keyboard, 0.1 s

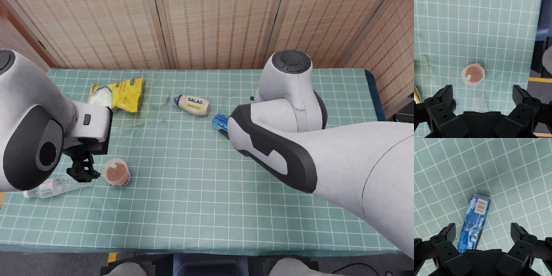R 144 678 299, 0 100 1, -41 1 -91, 80. L -276 554 185, -1 100 -2, 3 -2 -100, 85. Camera 850, -2 92 39, 100 2 0

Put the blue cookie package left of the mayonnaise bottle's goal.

R> a6 f10 w7 e2
